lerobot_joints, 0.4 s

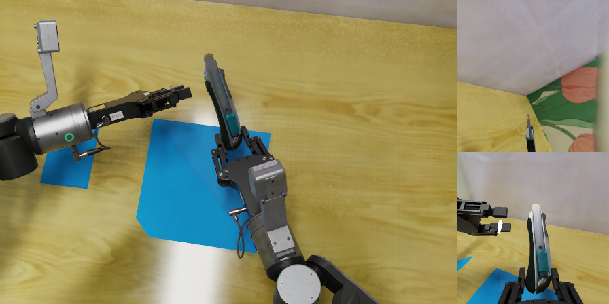R joints -1 24 -53 -106 24 5 -29, 407 50 105, 86 45 -25, 44 -89 -11, 35. L joints -17 55 42 -85 -95 23 -40, 456 138 152, 45 -89 -11, -43 -33 84, 39. Camera 163 26 981, 25 3 -97, 12 -99 0
{"right_j1.pos": -1.3, "right_j2.pos": 23.7, "right_j3.pos": -53.2, "right_j4.pos": -105.6, "right_j5.pos": 24.3, "right_j6.pos": 4.8, "right_j7.pos": -29.0, "right_grip.pos": 50, "left_j1.pos": -16.6, "left_j2.pos": 55.2, "left_j3.pos": 42.5, "left_j4.pos": -85.0, "left_j5.pos": -95.2, "left_j6.pos": 22.8, "left_j7.pos": -40.0, "left_grip.pos": 56}

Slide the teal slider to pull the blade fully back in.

{"right_j1.pos": -3.6, "right_j2.pos": 27.5, "right_j3.pos": -55.0, "right_j4.pos": -110.5, "right_j5.pos": 25.7, "right_j6.pos": 13.8, "right_j7.pos": -29.4, "right_grip.pos": 0, "left_j1.pos": -20.2, "left_j2.pos": 55.3, "left_j3.pos": 39.0, "left_j4.pos": -77.0, "left_j5.pos": -92.9, "left_j6.pos": 29.0, "left_j7.pos": -46.4, "left_grip.pos": 57}
